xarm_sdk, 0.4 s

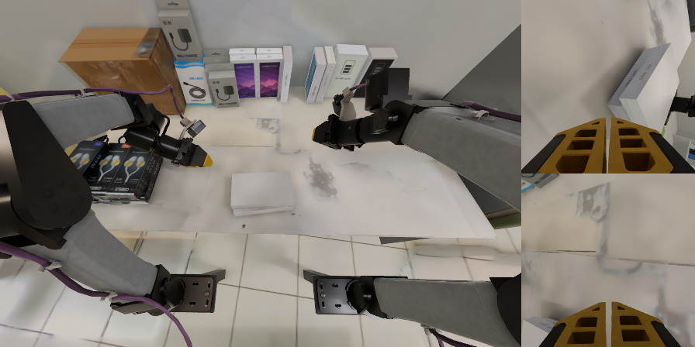R 391 -146 124, 43 52 -74, 6 -83 -55, 0. L 327 163 94, -6 -79 -61, -30 -57 77, 0. Camera 84 3 525, 43 2 -90, 1 -100 -2
right.set_servo_cartesian([391.5, -145.8, 124.0, -143.3, -23.0, -12.2])
right.set_gripper_position(0)
left.set_servo_cartesian([326.9, 162.6, 93.8, 128.4, -11.7, -13.7])
left.set_gripper_position(0)

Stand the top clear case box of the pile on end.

right.set_servo_cartesian([310.9, -124.8, 112.2, -135.5, -6.0, -8.6])
left.set_servo_cartesian([305.1, 146.0, 95.3, 126.6, -3.8, -3.0])
